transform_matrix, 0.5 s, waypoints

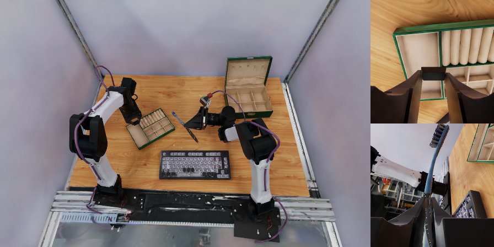R 322 26 151, -5 100 7, 28 9 -96, 8. L 354 296 82, 22 12 -97, 58 -81 3, 30. Camera -146 -47 954, 50 9 -86, 13 -99 -3
right matrix: 0.959 0.281 -0.049 0.322 0.026 0.085 0.996 0.026 0.284 -0.956 0.074 0.151; gripper: 0.008
left matrix: 0.782 0.583 0.219 0.354 0.570 -0.812 0.124 0.296 0.251 0.028 -0.968 0.082; gripper: 0.030

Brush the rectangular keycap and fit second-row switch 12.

right matrix: 0.960 0.269 -0.083 0.320 0.060 0.093 0.994 0.025 0.275 -0.959 0.073 0.158; gripper: 0.000
left matrix: 0.902 0.323 0.287 0.349 0.349 -0.936 -0.043 0.231 0.255 0.138 -0.957 0.132; gripper: 0.000
